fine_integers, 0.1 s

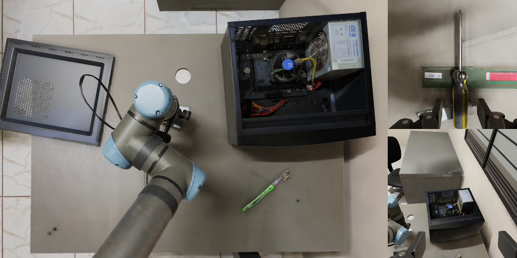R 265 -239 676, 79 -19 -57, -16 -98 11, 88. L 649 5 24, -1 0 -100, 32 95 0, 46. Camera 575 -70 842, 2 0 -100, -1 -100 0
26467,-23853,67570,26410,-1386,13504,8759,64912,539,2365,-5159,-30927,40,4637

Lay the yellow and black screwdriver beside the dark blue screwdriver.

26468,-23853,67571,26411,-1386,13504,8760,64886,621,1750,-5131,-30926,27,954
